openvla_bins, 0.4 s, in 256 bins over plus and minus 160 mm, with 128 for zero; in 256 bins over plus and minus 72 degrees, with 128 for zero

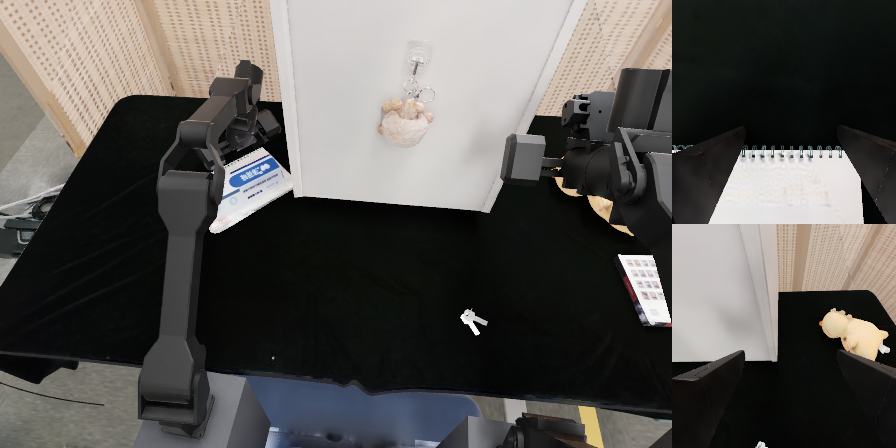R 312 -91 602, 10 -25 96, 99 9 -8, 86. L -229 -165 1002, -27 28 92, 77 -51 38, 86. Camera 719, 0 -60 -80

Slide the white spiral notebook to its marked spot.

128 128 128 128 128 128 255 144 145 115 113 148 142 254
